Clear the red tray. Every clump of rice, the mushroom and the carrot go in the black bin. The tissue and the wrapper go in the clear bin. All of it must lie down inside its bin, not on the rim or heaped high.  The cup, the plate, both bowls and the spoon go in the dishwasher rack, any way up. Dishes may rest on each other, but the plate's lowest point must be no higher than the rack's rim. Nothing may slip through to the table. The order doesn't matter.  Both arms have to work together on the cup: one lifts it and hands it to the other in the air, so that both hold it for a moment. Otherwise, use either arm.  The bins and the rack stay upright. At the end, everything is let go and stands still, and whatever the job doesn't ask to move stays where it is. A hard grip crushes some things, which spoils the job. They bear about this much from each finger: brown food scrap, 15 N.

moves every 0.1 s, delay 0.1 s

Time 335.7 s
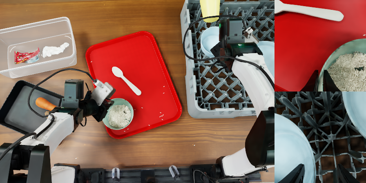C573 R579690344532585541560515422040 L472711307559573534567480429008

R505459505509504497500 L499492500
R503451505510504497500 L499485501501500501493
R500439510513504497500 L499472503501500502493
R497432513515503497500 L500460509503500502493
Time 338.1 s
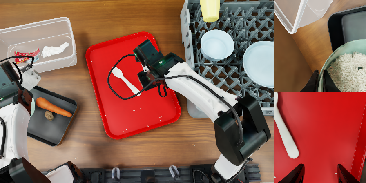C573 R508700325487596524590501545040 L388687312437571532554569452007

R451496511507480503500 L502498479487478539493
R459494512508485504500 L501490483490479538493
R471489515508492504500 L499483488493481537494
R480486517508496504500 L499479492495482535494
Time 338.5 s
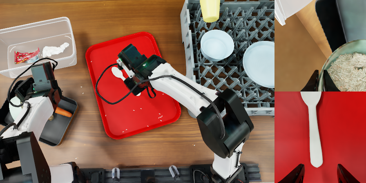C573 R496705323482597517576503565040 L393693310412546511533576444007

R484484519509500504500 L498479494496485531494
R486485519509501504500 L497477499499487528494
R487485519508502503500 L495471503504490523494
R487485518508502503500 L495469504507492518494
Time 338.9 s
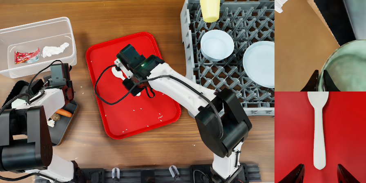C573 R495704323481597517575503566040 L393693308403524498520577439007

R487486519508502503500 L495467502509494512494
R487486518508502503500 L495467502510495509494
R487486518508502503500 L495477503507496506494
R488486518508502503500 L496485504504497505494
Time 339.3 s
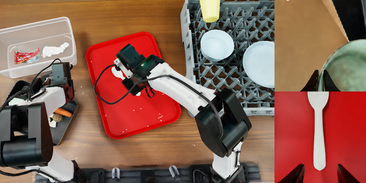C573 R495704323481597517575503566040 L393690307402518496517580442007

R487486518508502503500 L496486504503497505494
R487486517508502503500 L496486504503497505494
R487486517508502503500 L497486504503497505494
R488486517508502503500 L497487504503497504494
R488486517508502503500 L496487504503497504494
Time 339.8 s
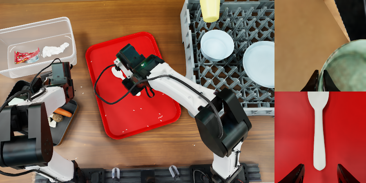C573 R495704323481597517575503567040 L392690307402517496517579441007

R488486518508502503500 L496487505504498504494
R488486518508502503500 L497487505504498504494
R487486517508503503500 L497488503501498504494
R487486518508503503500 L497489501501498504494
